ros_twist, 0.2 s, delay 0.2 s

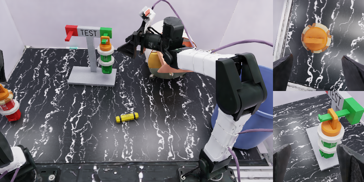R 412 -4 277, 39 92 -2, 92 -39 -1, 70. L 233 433 229, 64 19 -74, 24 -97 -4, 76. Camera -254 -10 708, 69 -6 -72, -2 -100 6

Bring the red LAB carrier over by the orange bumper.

right_twist: {linear: {x: 0.000, y: 0.000, z: 0.000}, angular: {x: 0.00, y: 0.00, z: 0.00}}
right_gripper: {position: 0.070}
left_twist: {linear: {x: 0.003, y: -0.006, z: 0.003}, angular: {x: 0.01, y: 0.01, z: -0.01}}
left_gripper: {position: 0.076}
